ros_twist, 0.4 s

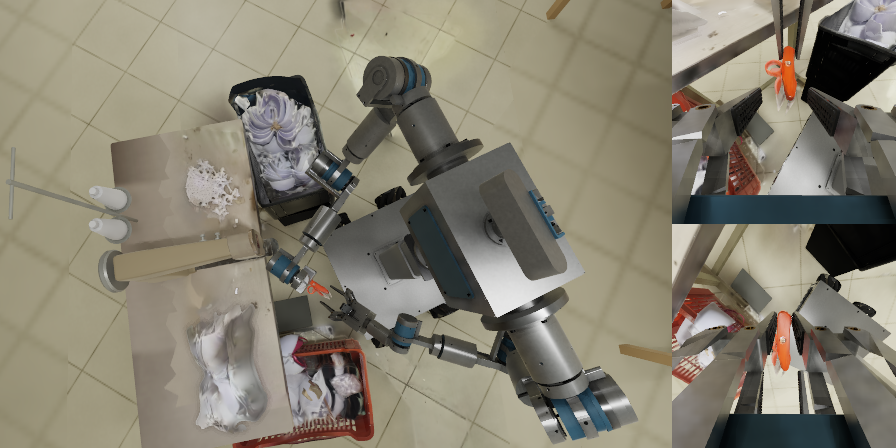R 397 -92 43, 1 -1 -100, -86 -51 0, 20. L 354 -7 42, 39 -61 -69, -85 -52 -1, 60. Base. Camera 306 -40 1394, -7 -14 -99, -90 43 0

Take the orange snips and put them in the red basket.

right_twist: {linear: {x: 0.000, y: 0.000, z: 0.000}, angular: {x: 0.00, y: 0.00, z: 0.00}}
right_gripper: {position: 0.000}
left_twist: {linear: {x: 0.006, y: -0.010, z: -0.008}, angular: {x: -0.01, y: 0.00, z: 0.00}}
left_gripper: {position: 0.061}
cmd_vel: {linear: {x: 0.000, y: 0.000}, angular: {z: 0.000}}
